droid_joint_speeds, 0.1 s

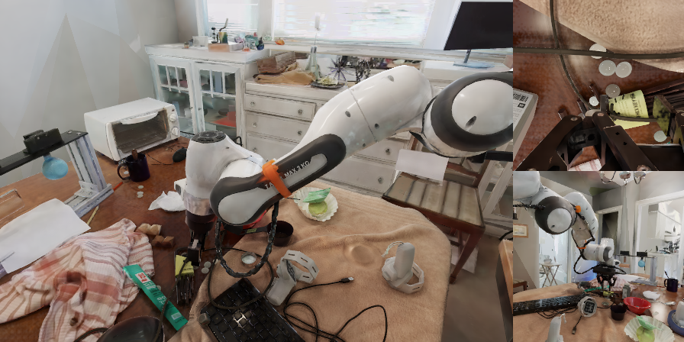R joints -5 75 30 -56 -33 133 -5, 789 182 64, 14 10 -98, -46 89 3, 49. Camera 386 533 625, 45 -73 -51, -85 -52 -1

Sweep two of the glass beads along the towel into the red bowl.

[0.01, 0.02, 0.00, 0.05, 0.00, -0.05, 0.02, 0.45]
